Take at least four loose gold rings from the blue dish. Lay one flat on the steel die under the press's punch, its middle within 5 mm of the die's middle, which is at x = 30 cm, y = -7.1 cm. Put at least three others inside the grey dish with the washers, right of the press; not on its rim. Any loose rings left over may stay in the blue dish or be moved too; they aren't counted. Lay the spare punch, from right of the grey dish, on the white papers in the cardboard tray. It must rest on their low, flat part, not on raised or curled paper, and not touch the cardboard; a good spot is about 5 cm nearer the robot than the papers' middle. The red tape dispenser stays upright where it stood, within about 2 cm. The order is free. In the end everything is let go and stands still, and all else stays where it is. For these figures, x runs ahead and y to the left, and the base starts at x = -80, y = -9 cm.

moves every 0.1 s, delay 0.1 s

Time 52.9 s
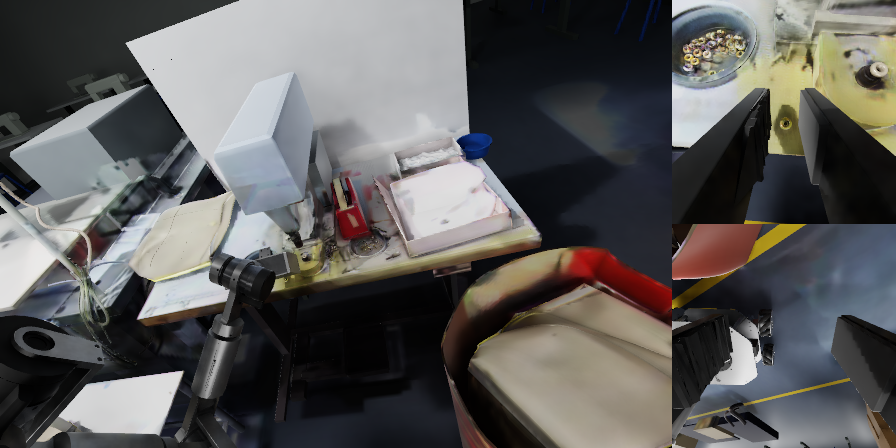C539 R625647238489598482590502457072e622622202 L425641386493577564599501510019e407630291 E530544

hold
L500500500
L500502500
L500503500
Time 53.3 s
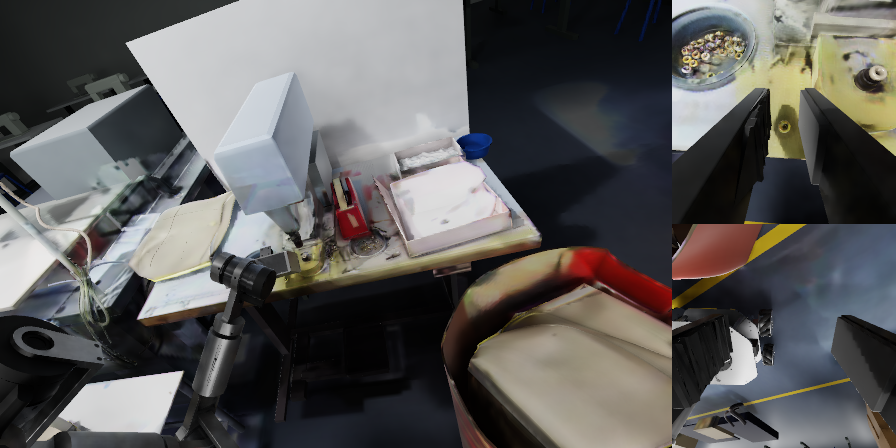C539 R625647238489598482590502457072e622622202 L426641387493577564599501510019e407630291 E530544

L499502500
L500502500
L500502500
L499502499
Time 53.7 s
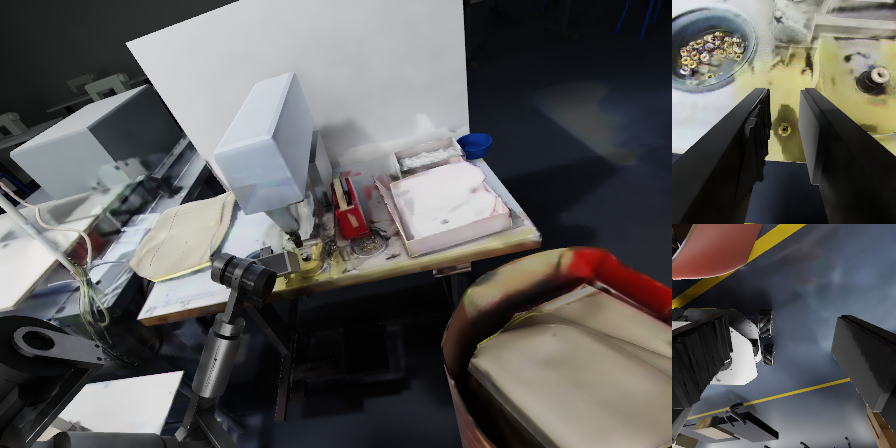C539 R625647238489598482590502457072e622622202 L426641387493576564599501511019e406630291 E530544

L500503499
L500503500
hold
hold
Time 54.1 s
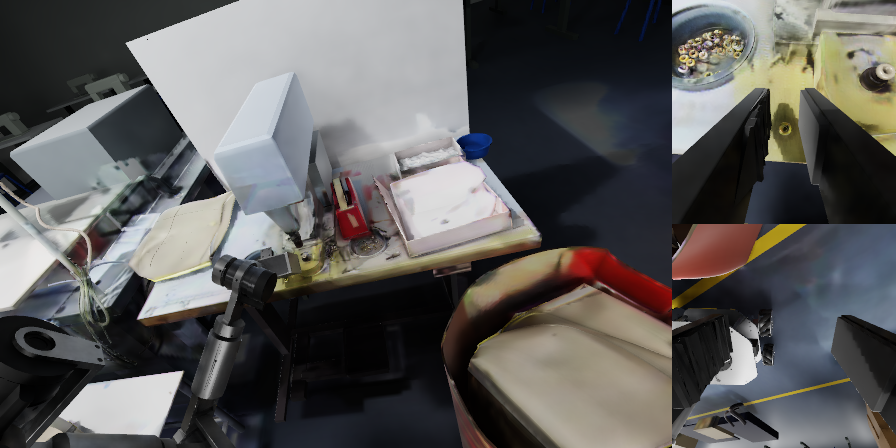C539 R625647238489598482590502457072e622622202 L425642387493576564599501510019e406630290 E530544

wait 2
L501504499
L501508498
L500506498
L500505499
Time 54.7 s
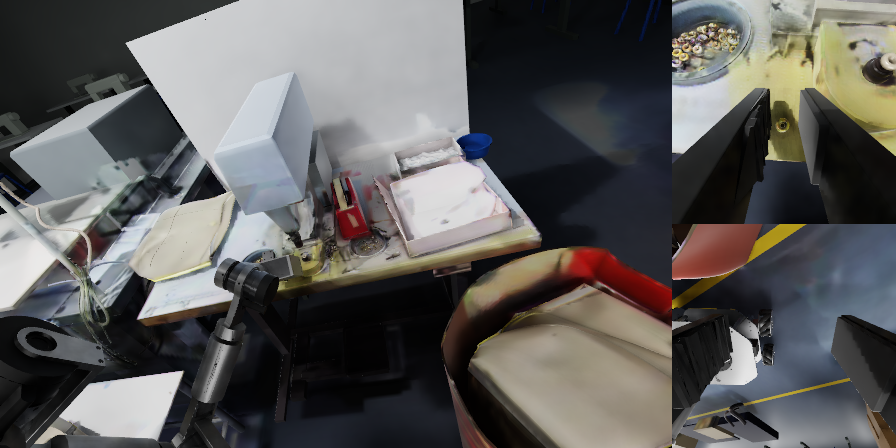C539 R625647238489598482590502457072e622622202 L426644387493576564599500510019e406631288 E530544

L500507500
L500505500499500500495
L500501500499500500495
L500500500500500500493
